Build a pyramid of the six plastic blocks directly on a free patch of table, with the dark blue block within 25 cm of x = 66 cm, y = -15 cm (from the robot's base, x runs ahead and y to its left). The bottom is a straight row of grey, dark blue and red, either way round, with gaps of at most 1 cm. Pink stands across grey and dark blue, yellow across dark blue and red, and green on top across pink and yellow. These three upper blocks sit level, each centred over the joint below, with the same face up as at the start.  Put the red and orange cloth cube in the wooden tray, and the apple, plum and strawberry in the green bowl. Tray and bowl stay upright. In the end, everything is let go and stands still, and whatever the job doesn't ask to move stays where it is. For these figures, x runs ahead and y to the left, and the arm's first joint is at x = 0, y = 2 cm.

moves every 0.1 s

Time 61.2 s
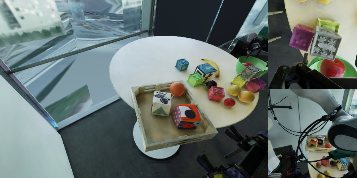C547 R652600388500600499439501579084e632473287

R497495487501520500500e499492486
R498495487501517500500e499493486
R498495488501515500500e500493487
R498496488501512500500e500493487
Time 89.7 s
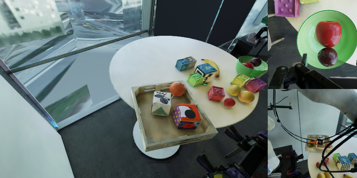C547 R671596407500600499459501591087e641483300

R501502502
R501502502
R501502502
R501502502
R501502502
R501502502
R498502502e500501501
R492503500500502500500e498500500
R481504498500505500500e495497497
R467505494500508500500e491493494
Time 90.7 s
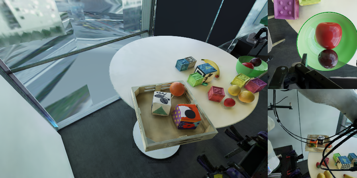C547 R669597407500600498462501592087e640483300

R454506490501510500500e487489489
R444506484501513500500e484485484
R437505477502515500500e482481478
R432504469502516500500e481478473
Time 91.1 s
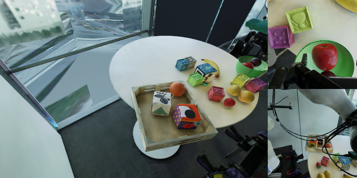C547 R653601404499600498475502597087e635481299

R430503462502518499500e482476469
R429504456502519499500e482475465
R431504450502519499500e483476463
R434504446502519499500e485476462
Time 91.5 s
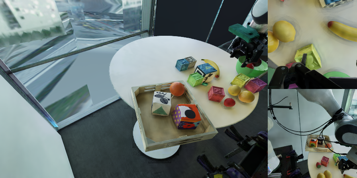C547 R631605393498600497494502600087e629477292

R438504443502519498500e487477461
R443503441502518498500e489479460
R449503441502517498500e491480461
R456502443502516498500e493482462
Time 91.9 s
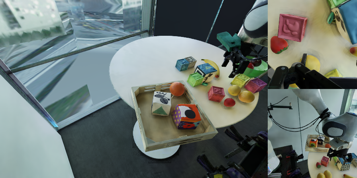C547 R612609377498600496514504599087e625472284

R464502447503515498500e496484464
R471500452503513498500e498486467
R478499459503511498500e499488470
R484497468503508498500e500490474
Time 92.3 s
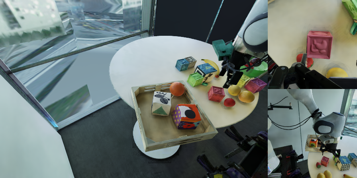C547 R602611363499600496527504596087e623469277

R490496479504505499500e501492479
R495494488504502499500e502494484
R498494495504501499500
R500493498503500499500
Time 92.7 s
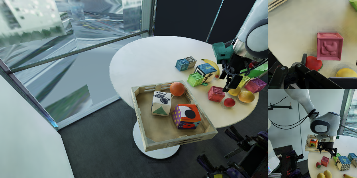C547 R601611359500600497531503595087e623468275

R499493500
R499494500
R499494500
R499495500
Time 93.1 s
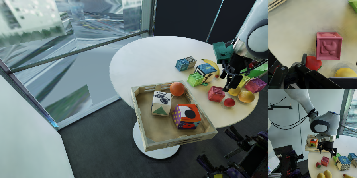C547 R600611359501600498531502595087e623468274

R499496499
R500498499
hold
hold
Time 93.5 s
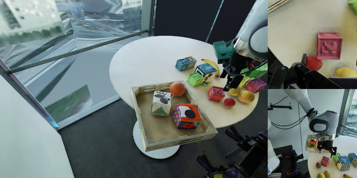C547 R600610359501600499530500595087e623467272

R501501501
R501501502
R501501502
hold
hold
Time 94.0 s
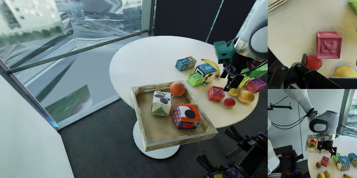C547 R600610359501600499530500595087e624467272

hold
hold
R500516502
R500531503
R501535503
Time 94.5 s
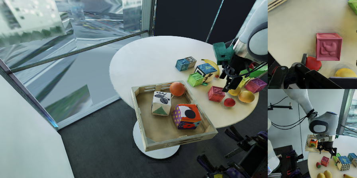C547 R600613359500600500530500595087e623468275

R501544502
R501548502
R500540502
R500531503
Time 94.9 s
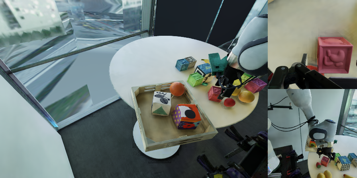C547 R601624358500600500530500595087e621472283

R500518504
R500509505
R500503505
R500501505
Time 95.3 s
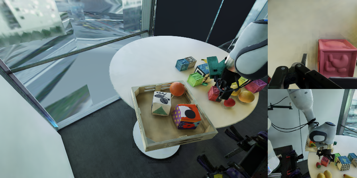C547 R600627359500600499530500595087e620474286

R500502504500500500460
R501502503500500500460
R501502502500500500460
R501502502500500500460
